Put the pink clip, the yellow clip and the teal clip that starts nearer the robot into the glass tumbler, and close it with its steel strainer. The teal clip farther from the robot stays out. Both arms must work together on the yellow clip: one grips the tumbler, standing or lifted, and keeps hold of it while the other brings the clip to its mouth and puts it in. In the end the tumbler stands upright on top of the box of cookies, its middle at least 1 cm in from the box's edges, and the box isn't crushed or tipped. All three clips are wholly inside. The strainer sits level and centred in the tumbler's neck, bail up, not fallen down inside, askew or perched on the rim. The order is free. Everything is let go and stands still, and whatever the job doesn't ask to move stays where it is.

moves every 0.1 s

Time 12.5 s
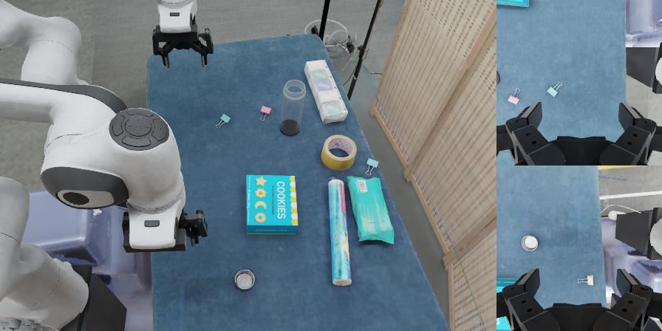C555 R464679332495600499400495494085e350590323 L460674456499600502400499493085e342590447

L505505503499501500465
L509509506498502500465
L522522514495505500468
L532534521492507500478
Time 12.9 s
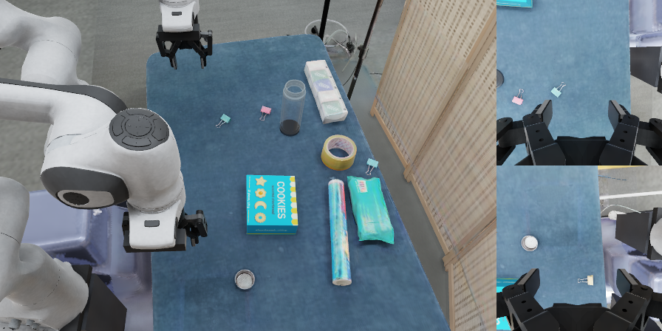C555 R464679332495600499400495494085e350590323 L462675457500600501400500495063e343590448

L546550530488510501487
L556562535486511503500
L564568538485513504500
L570571540485514505500
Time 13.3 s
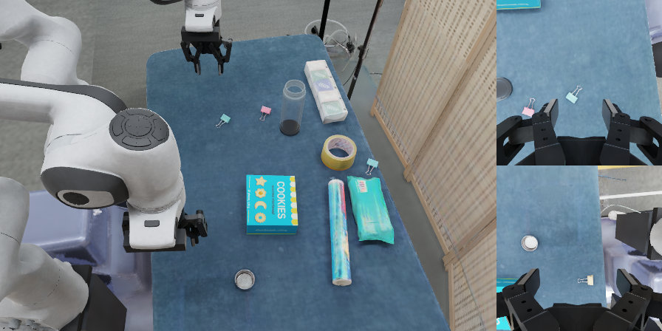C555 R464679332495600499400495494085e350590323 L476690468501599487400502506050e367584453

L574572540485514505500
L576573541486515505500
L577574542487515505500
L577574543487515505500
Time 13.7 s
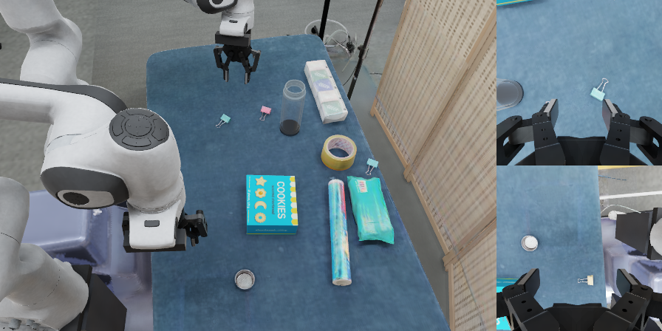C555 R464679332495600499400495494085e350590323 L492707478497596473401502517050e398585457

L573574541486515506500
L569574541486515506500
L558568534488513505500
L550562527489510504500
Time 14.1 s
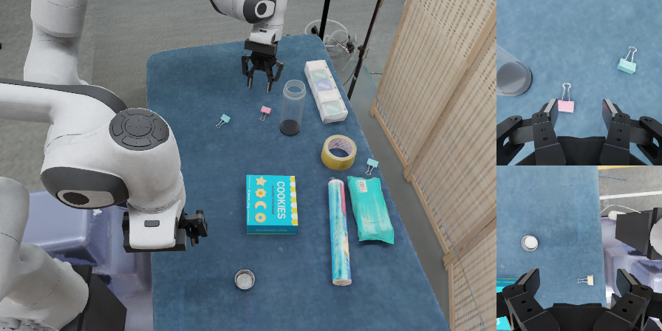C555 R464679332495600499400495494085e350590323 L511728491488592463405499530050e431603464

L536547515491507503500
L525534508493505502500
L516518503495503501500
L510507500496502500500
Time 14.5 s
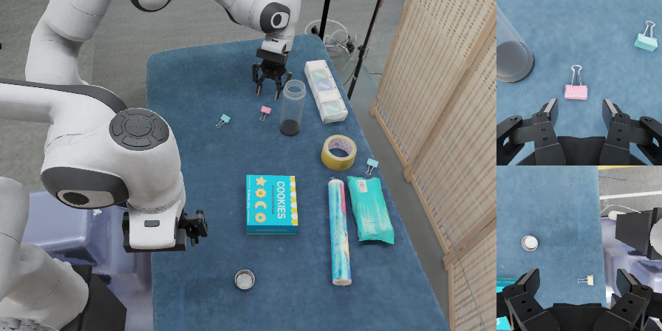C555 R464679332495600499400495494085e350590323 L517739495484590460406498534050e441615469

L507501499497502499500
L505500498497501499500
L503500498497501499500
L501501498496501500500
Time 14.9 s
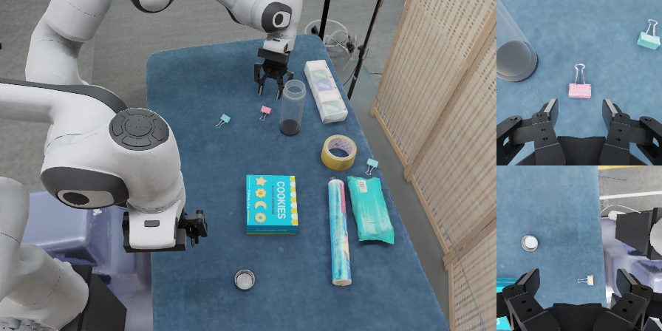C555 R464679332495600499400495494085e350590323 L518739494484590459406499535050e442616469

L501502498497501500500
L501503500
L502503500
L501502500
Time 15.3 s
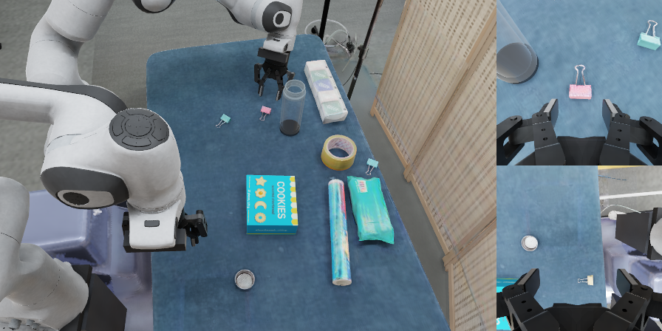C555 R464679332495600499400495494085e350590323 L518739494484589458407500535050e442617470

hold
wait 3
L499502498
L498505496
L496511492500501500500
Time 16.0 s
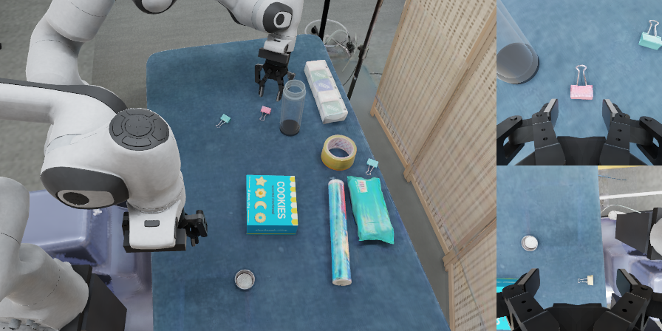C555 R464679332495600499400495494085e350590323 L518740494484589457407500536050e443617470

L495517489
L493521488
L493523489501501499500
L494519492
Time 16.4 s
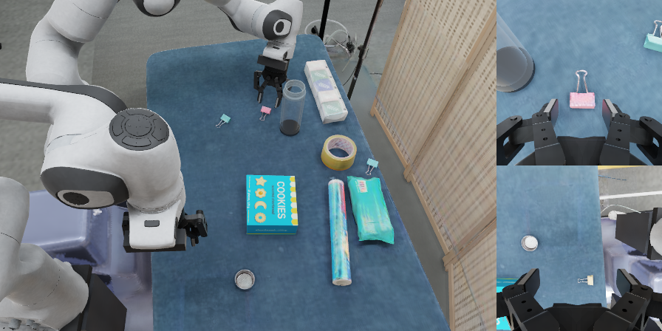C555 R464679332495600499400495494085e350590323 L517744491482588456407500537050e444619470

L495514495
L496508497
L497504499
L498502499
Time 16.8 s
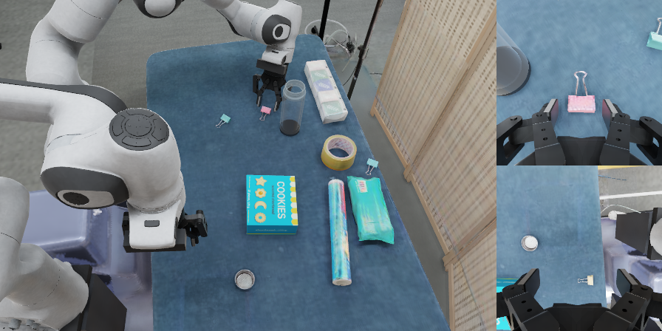C555 R464679332495600499400495494085e350590323 L517747490482588456407500538050e444620470

L498502499
L498502499
L497501499
L497500498
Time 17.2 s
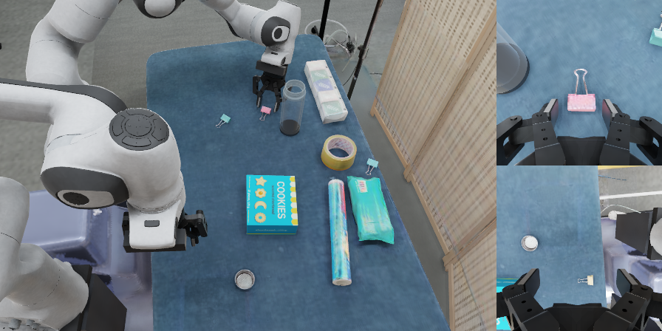C555 R464679332495600499400495494085e350590323 L517748490483589457407500537050e444620470

L498497498
L498496499
L499496500
L499497501
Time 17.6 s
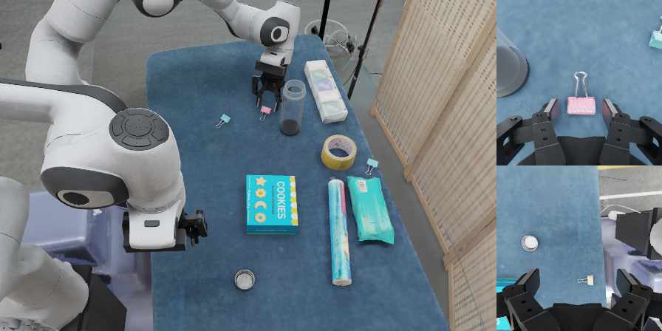C555 R464679332495600499400495494085e350590323 L516748489483589458407500537050e444619469

L499499502
L499501502
L500502502
L500502501
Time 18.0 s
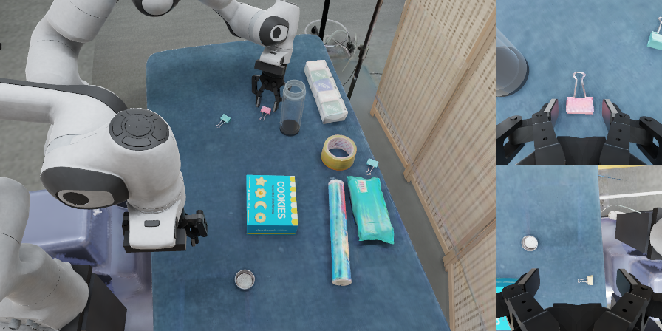C555 R464679332495600499400495494085e350590323 L516747489483589458407500537050e443618469

hold
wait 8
L501501500500500500460
L501501500500500500460
L501500500500500500460
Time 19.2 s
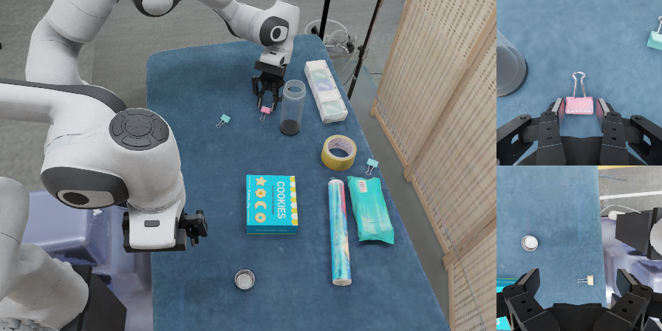C555 R464679332495600499400495494085e350590323 L516747489483589458407500537033e443618469

L501500501500500500463
L501500501500500500471
L501500501500500500471
L501500501500500500471
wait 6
L500496500
L500491499
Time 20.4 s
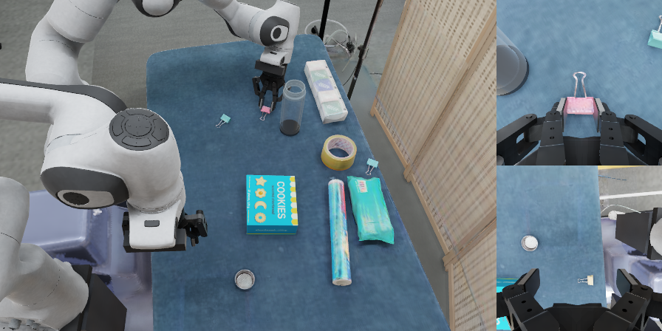C555 R464679332495600499400495494085e350590323 L516747490484589458407500537029e443618469

L500479499503498499490
L500467498506496499490
L500450496512492497490
L498436494517488495490
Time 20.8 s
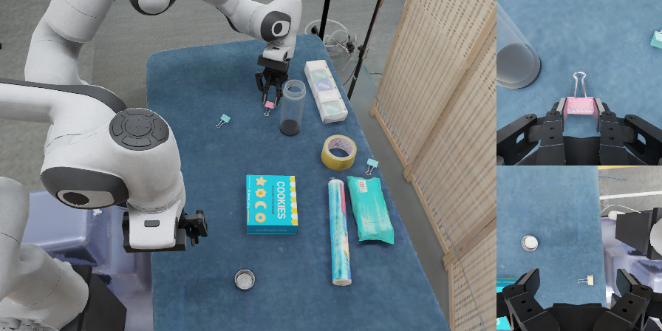C555 R464679332495600499400495494085e350590323 L520741491488592463406501534029e441614466

L494426491524484494490
L490421488528481494490
L487421485531479495490
L486423484532478495490
